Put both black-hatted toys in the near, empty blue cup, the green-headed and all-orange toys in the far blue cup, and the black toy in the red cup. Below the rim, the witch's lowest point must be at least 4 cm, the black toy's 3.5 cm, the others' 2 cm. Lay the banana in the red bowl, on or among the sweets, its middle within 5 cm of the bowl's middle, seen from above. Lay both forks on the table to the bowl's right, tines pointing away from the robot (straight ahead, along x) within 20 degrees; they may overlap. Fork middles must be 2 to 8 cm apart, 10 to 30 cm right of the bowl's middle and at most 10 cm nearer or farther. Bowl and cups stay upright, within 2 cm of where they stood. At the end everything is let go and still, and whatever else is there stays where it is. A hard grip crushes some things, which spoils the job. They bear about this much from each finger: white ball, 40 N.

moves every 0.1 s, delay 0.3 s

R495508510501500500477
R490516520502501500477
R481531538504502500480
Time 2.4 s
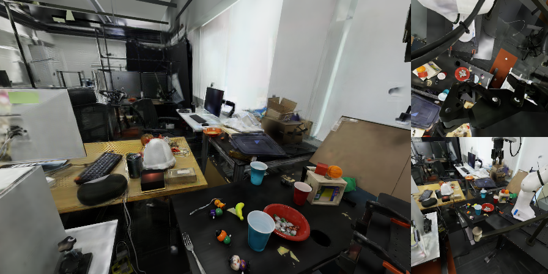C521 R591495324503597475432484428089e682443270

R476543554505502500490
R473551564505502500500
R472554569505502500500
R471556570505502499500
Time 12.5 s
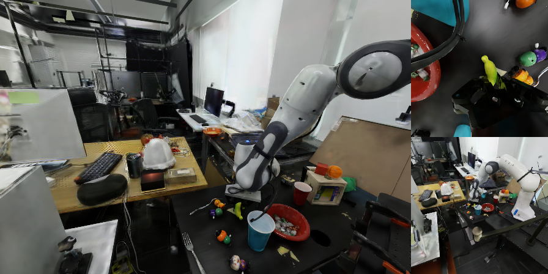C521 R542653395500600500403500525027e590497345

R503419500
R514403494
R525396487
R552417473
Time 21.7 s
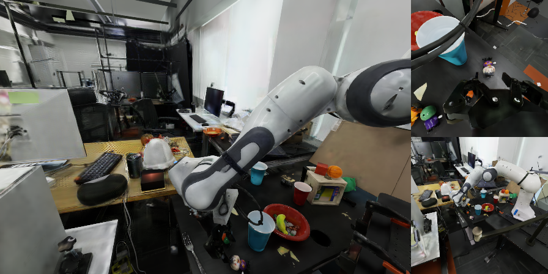C521 R527642338555580478460502408068e578510329

R507513500499496503500
R505511500499497503500
R503508500498497503500
R501506501498497503500
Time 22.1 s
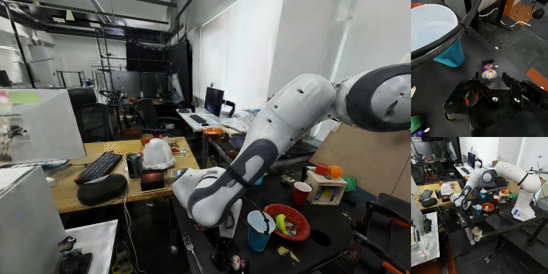C521 R531649335556580480463502407068e578511328

R500504501498497503500
R500504501499497503500
R500503501499498503500
R500503500499498503500
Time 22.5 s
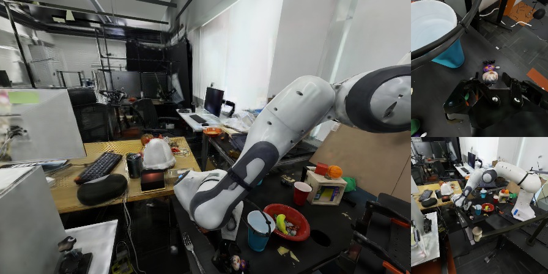C521 R532650335556580480464502407068e578512328

R501502500499498502460
R501500500499498501460
R501498500499499501460
R500497500500500500460
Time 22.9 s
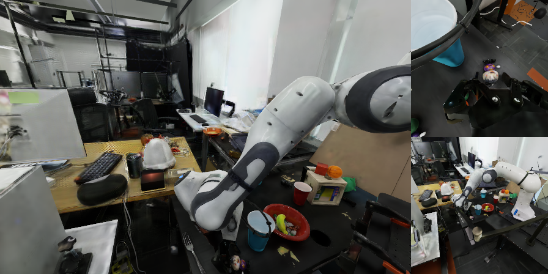C521 R532651335555581480465501406066e578512328

R500497500500500500460
R500497500500500500460
R500497500500500500460
R500498500500500500460
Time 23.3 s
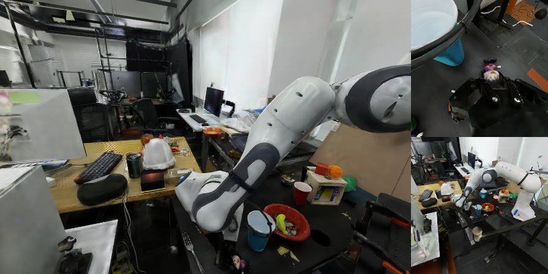C521 R532652335554582480466500406041e578512328

hold
hold
R501486500
R500473500
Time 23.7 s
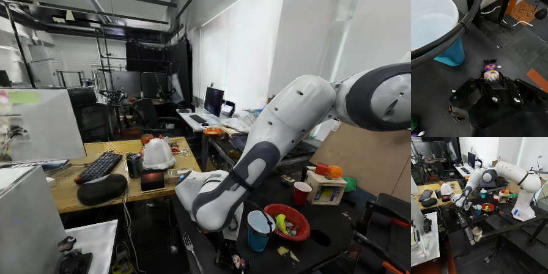C521 R532651335554582480466500406041e578511328

R500448500
R500427500
R503412498
R506403496
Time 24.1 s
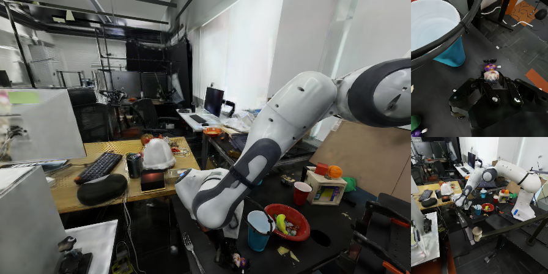C521 R532648336554582481466500406041e578507328

R508401494
R510403492498502500490
R514416496499499506490
R519428501501496512490
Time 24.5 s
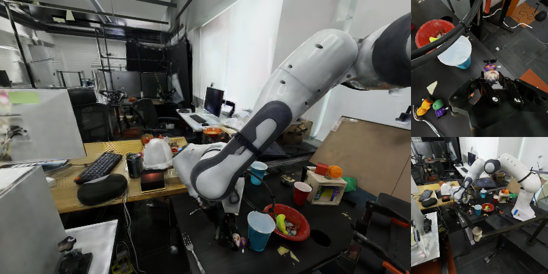C521 R530625338554583483468502405041e582490327

R524451505502493518490
R527469509504491522490
R529484510504490523490
R529493511504489524490
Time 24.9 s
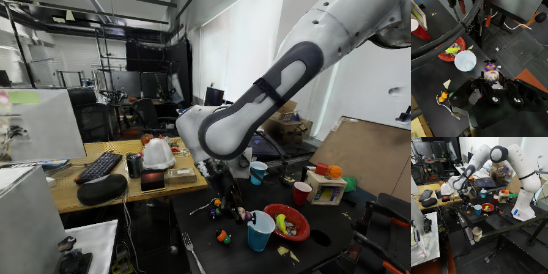C521 R531601340548587486470501405041e591470324

R526497512504488524490
R523499513504488523490
R520501513503488523490
R517503513503489522490
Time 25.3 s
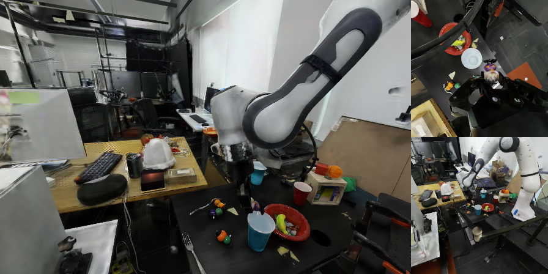C521 R537597344527596494479500402041e604454322

R515506513502489522490
R514509513501489522490
R512514513500490522490
R510517514500491522490
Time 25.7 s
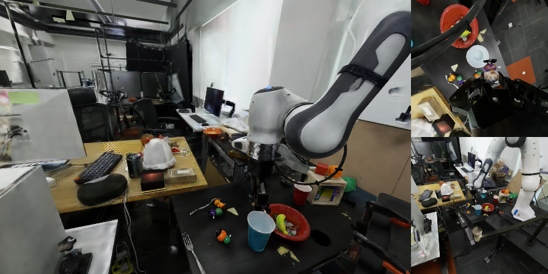C521 R544599349504600499490500400041e614448322

R507521514499492520490
R503524513498492519490
R497524511497494515490
R492523509497495513490
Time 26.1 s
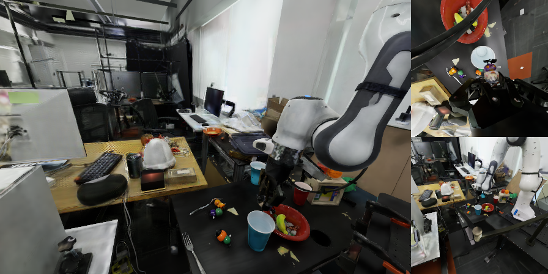C521 R551603353483599501502501400041e619448329

R487520506498497509490
R483517503498498506490
R481511502499499504490
R481506504499499503490
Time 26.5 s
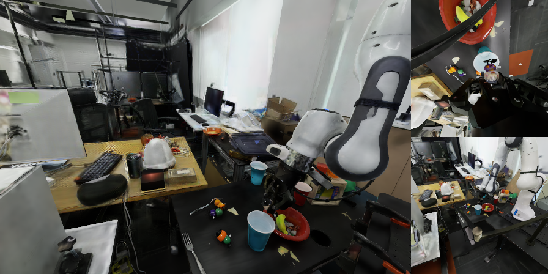C521 R555609355470596498507501400041e623453342

R481504506
R481503506
R482503506
R482504506
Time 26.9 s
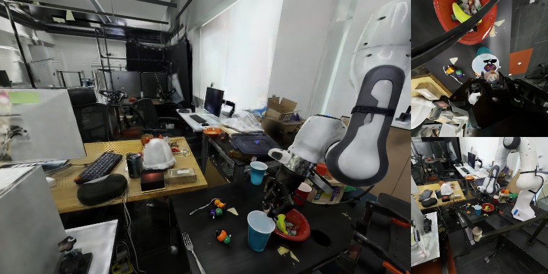C521 R556612355468595497508500400041e623457345

R485504505
R490504503
R495503501
R499502500
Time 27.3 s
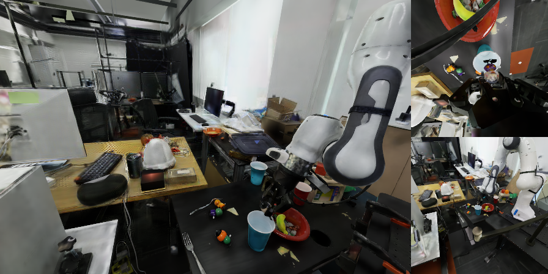C521 R553611356467594497509500400041e623457346

hold
R502498500
R503498500
R503498500
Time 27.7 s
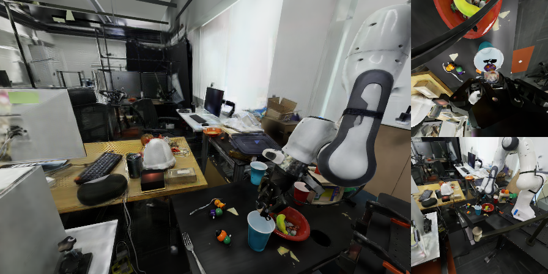C521 R550613356466594497509500400041e622459348

R503498500
R503498500
R503498500
R503498500
R502498500
R502498500
R502498500
R502508500
R502518499
R502529499
R500539500
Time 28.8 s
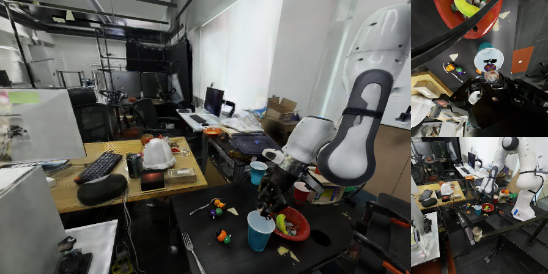C521 R551613356466594496509499400041e622460348

R496541501
R492540502
R491535503
R491531504
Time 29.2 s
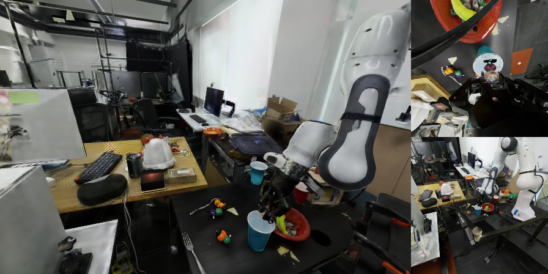C521 R553617356468595496509499400041e620462350

R492526504502501502490
R492523505502501502490
R493518504502501502490
R493515504
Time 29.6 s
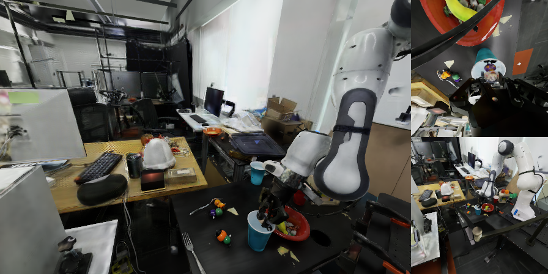C521 R553624355468594495510498400041e617468353

R494513504
R495511504
R496511504
R496511504
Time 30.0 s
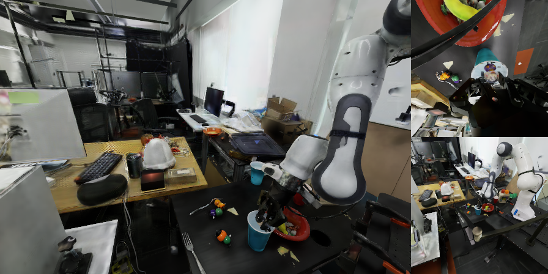C521 R552627355467594495509498400041e615471354

R496510503502501501514
R496508501501501500507
R497504501501501500507
R499501501
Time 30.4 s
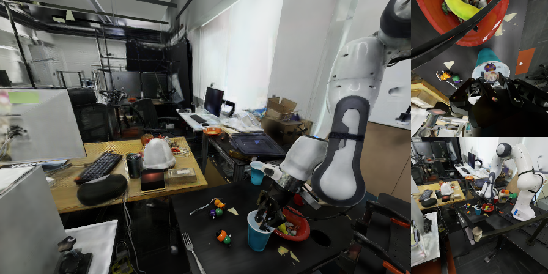C521 R552628356466594496509499400041e614472355

R500499502
R502498501
R502498501
R502498500
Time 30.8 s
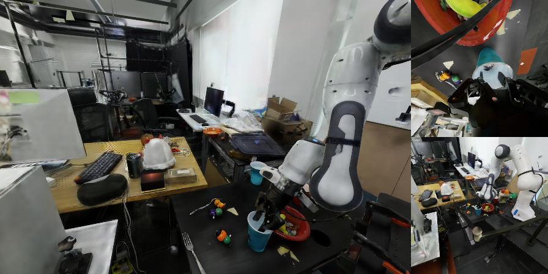C521 R551630356466594497509500400048e612475355

R501498500
R501498500
R501497499
R501497499
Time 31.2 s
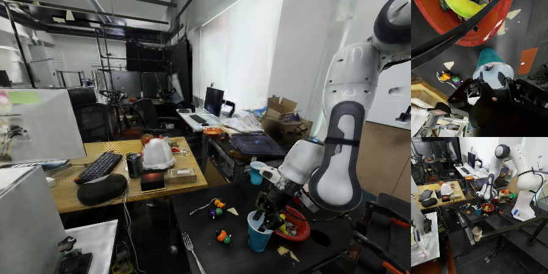C521 R551630356466594497508500400048e612474354

R501498499
R501497499
R501498499
R501484499
R502471499
R502448498
R504430497
R496439499498508493500
R490455503498514487500
R482474502498518484500
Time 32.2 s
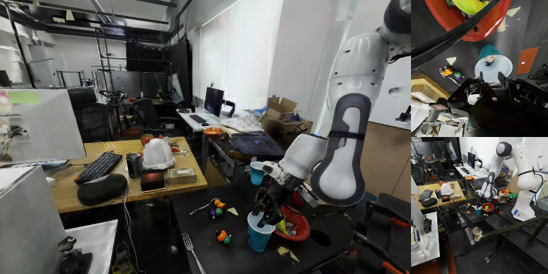C521 R549623357465593498509502400048e614469351

R472487499498519485500
R466496500498521485520
R465503505498522484520
R463514510496525482517
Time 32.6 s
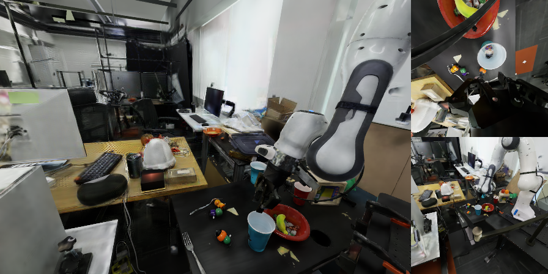C521 R547610358474597501499500400048e616455338

R460522513495526481507
R458537515494527481500
R458551517494526481500
R463561517494523483500
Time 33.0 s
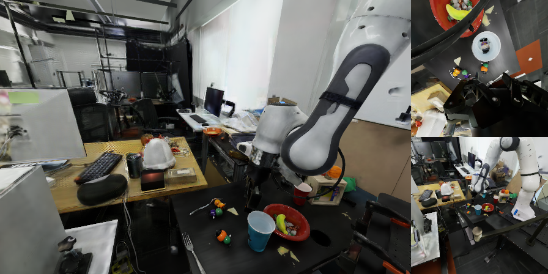C521 R537607357490599502478499402068e606455325

R467566517495520485500
R474561515496517488500
R478554514497515489500
R483543512497512491500
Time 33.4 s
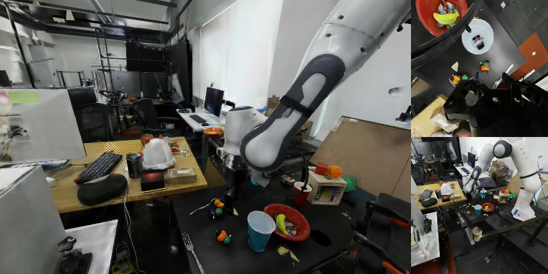C521 R526615358505600495457498410068e595465324

R486535511498510492500
R489528510499508494500
R493524509499507494500
R497519508500506495500
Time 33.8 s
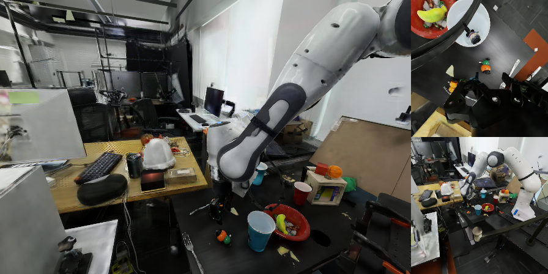C521 R520627360512599490446498416068e587479327

R500516508500505495500
R502513508500504496500
R503512507500503496500
R504512507500503496500
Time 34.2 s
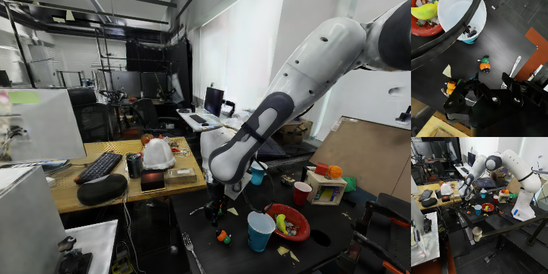C521 R518631360514598488443498418068e584485328

R504512506500503496500
R503511506501503497500
R502508505
R501504503
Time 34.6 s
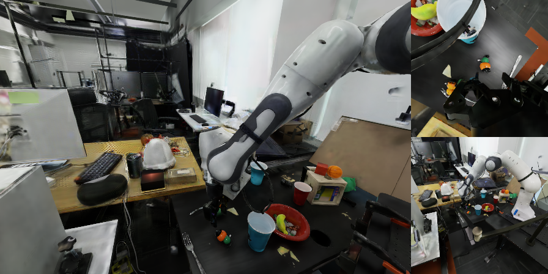C521 R517632361515598487442498418068e584486328

hold
R500498500
R501497500
R501498500
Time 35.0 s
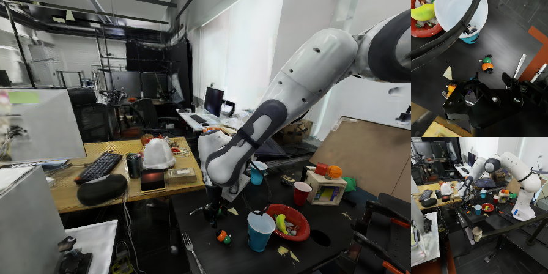C521 R518635362517598487440500420068e583489329

R502498500
R502498500
R502498500
R502498500
R502498500
R502498500
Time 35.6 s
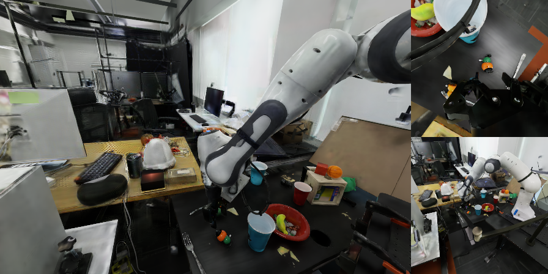C521 R518635362517598487440500420068e583489329

R504509498500498500500
R505520496500496500500
R506530494500496500500
R506539493499496501500
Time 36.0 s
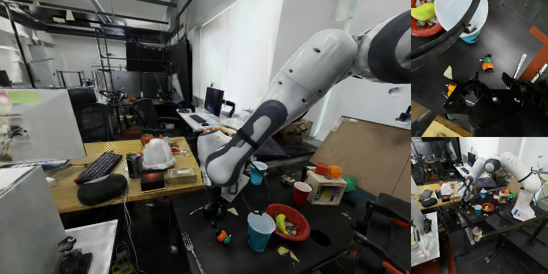C521 R518635362517598488440500420068e583489329

R503540495500497502500
R500538497500497503500
R497531499500497503500
R494526500499497503500
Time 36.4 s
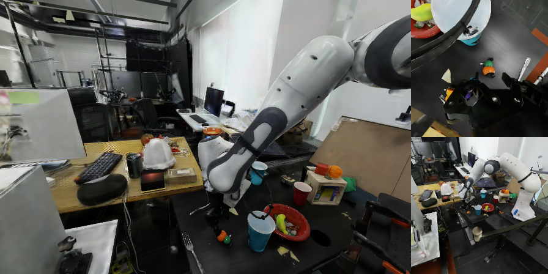C521 R521640361520597488442502419068e582492329

R492521501499498504500
R491519501499498504500
R491515501499498504500
R491513501499498504500
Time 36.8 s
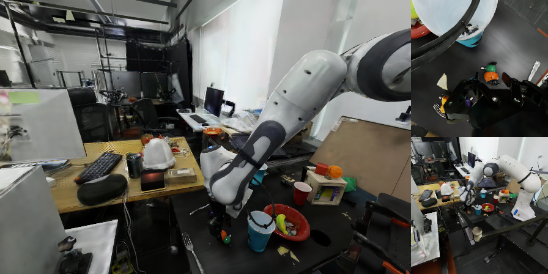C521 R523647360521597488442502418068e581496329

R491510501499498504500
R491509500499498504500
R492509500499498504500
R492509500499498504500
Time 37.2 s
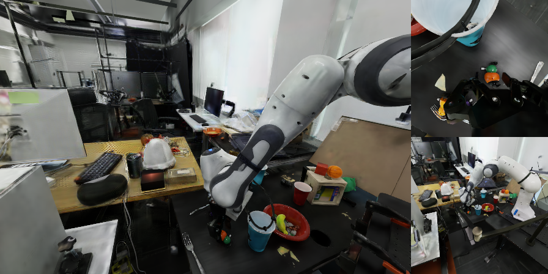C521 R523649360521597488442502418068e580498329

R494508500499498503460
R496506500499499502460
R497504501499500501460
R498501501499500501460
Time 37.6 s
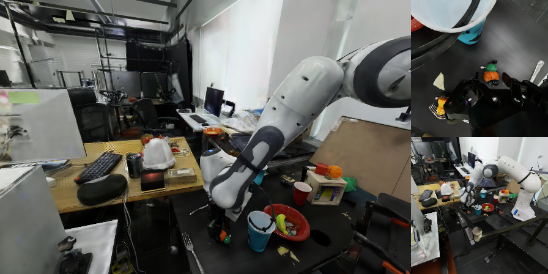C521 R522650360519598489444502417066e580499329

R499499501499500501460
R500499500499501500460
R501499499499501500460
R500499498499501500460
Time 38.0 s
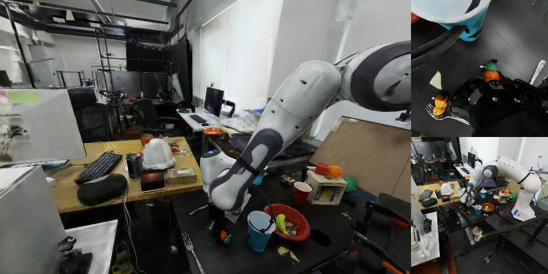C521 R521652360518598489444501417042e580501330

R500499498
R501499498
hold
hold
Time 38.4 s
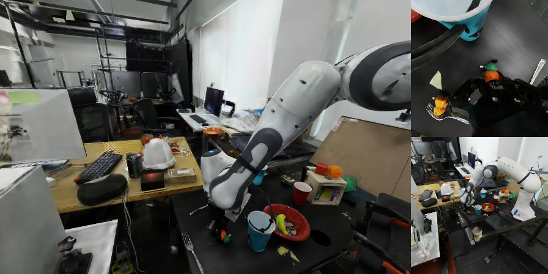C521 R521652360517598488444500417042e580501330

hold
hold
hold
R501485499
R501472499
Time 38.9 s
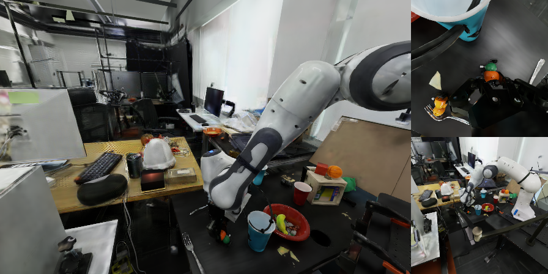C521 R521652360517598488444499417042e580500330

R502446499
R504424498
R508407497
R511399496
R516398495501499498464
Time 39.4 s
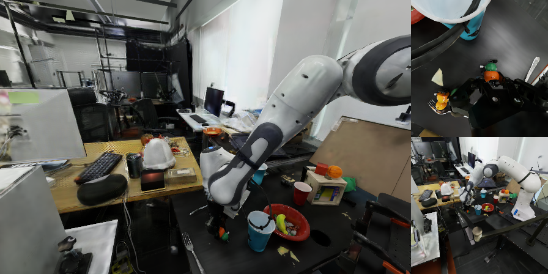C521 R519646361516598488443499418042e581496330

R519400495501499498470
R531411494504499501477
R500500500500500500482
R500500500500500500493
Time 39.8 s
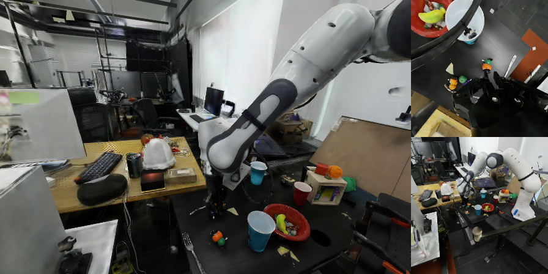C521 R516620361515598487443497418021e587479328

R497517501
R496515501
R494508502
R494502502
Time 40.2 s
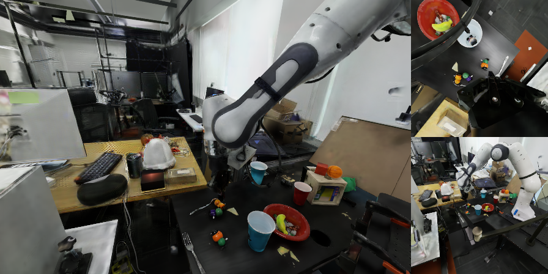C521 R518607361513598487443497418000e592468325

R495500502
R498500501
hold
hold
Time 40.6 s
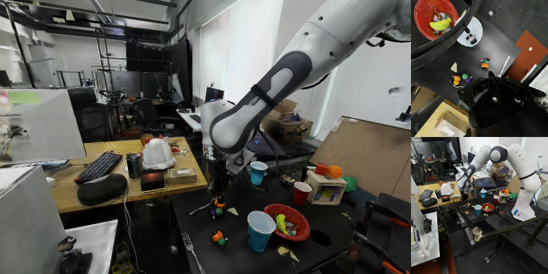C521 R517609361514598487444497418000e591471326

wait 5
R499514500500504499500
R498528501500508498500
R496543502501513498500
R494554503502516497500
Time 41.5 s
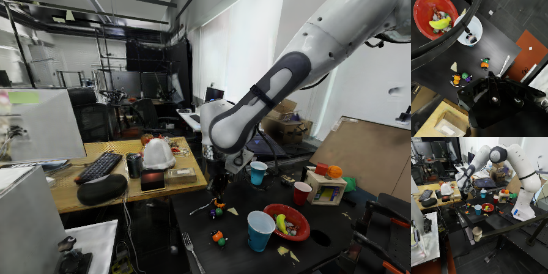C521 R516610361514598487443497418000e590472326

R493552505502515498500
R492546506502513498500
R491535507502511499540
R491526507503509499540
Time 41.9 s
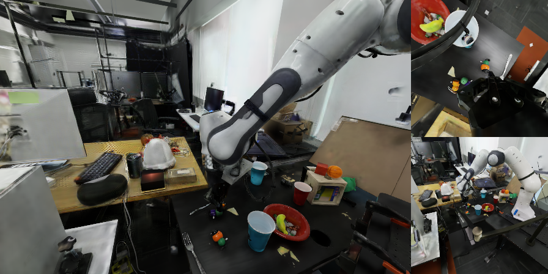C521 R517620360514598484435497424000e587478328

R492518507503507499540
R493514506503506499540
R494509506503505499540
R496505505502503500536
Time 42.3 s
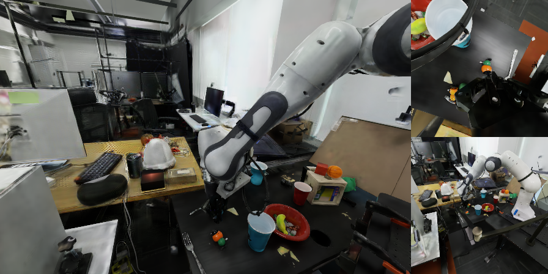C521 R516631360515597483428498430018e584487329

R497502504502502500526
R498501504502502500516
R498500504502502500507
R498500504
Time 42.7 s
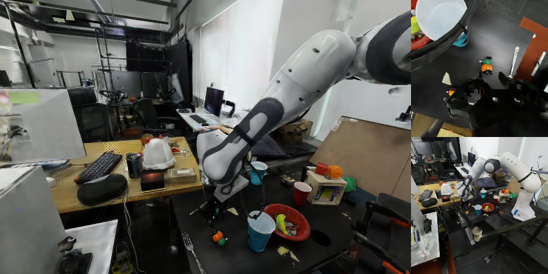C521 R515634360514597482426499432055e583490330

R499501503
R499501502
hold
hold
